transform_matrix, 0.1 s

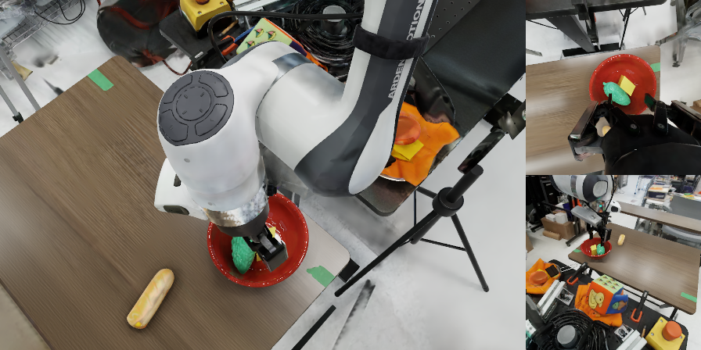R 513 209 32, -7 9 -99, 9 99 8, 73. Camera 639 383 686, -29 -33 -90, -73 68 -2
matrix: -0.993 0.093 -0.071 0.513 0.087 0.992 0.089 0.209 0.079 0.082 -0.994 0.032; gripper: 0.073

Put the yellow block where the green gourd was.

matrix: -0.943 0.331 -0.048 0.498 0.328 0.943 0.052 0.210 0.062 0.033 -0.997 0.038
